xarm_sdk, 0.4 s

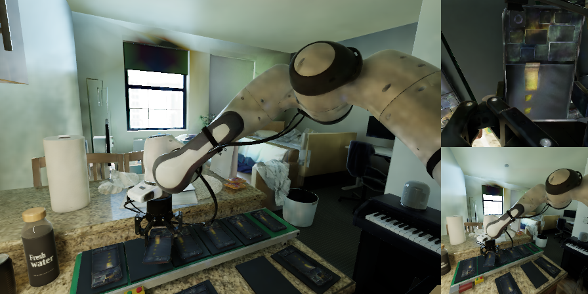R 597 330 107, 0 1 -100, -33 -94 -1, 76. Camera -20 470 547, 85 -48 -20, -48 -87 4
arm.set_servo_cartesian([596.5, 330.3, 107.0, -179.3, 0.5, -19.2])
arm.set_gripper_position(725)

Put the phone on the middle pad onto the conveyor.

arm.set_servo_cartesian([632.5, 363.1, 77.4, -179.8, 0.3, -0.4])
arm.set_gripper_position(598)
